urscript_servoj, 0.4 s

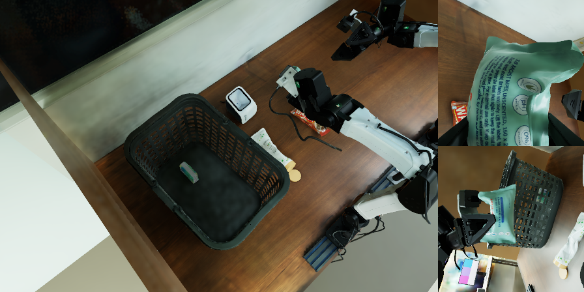R joints 4 99 71 12 -72 58, 412 -49 298, 21 97 -8, 26 -14 -96, 100. L joints 0 83 75 -31 36 -31, 403 155 292, 63 -59 -50, -6 -69 72, 53. Camera 121 720 1011, 35 -28 -89, -64 -77 -1
servoj([0.0770, 1.7322, 1.2359, 0.2031, -1.2573, 1.0123]) # right
rq_move(1) # right
servoj([-0.0020, 1.4405, 1.3120, -0.5410, 0.6370, -0.5410]) # left
rq_move(121) # left

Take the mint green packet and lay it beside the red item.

rq_move(0) # right
servoj([-0.1458, 1.4048, 1.1588, -0.2811, 0.6279, -0.7745]) # left
rq_move(139) # left
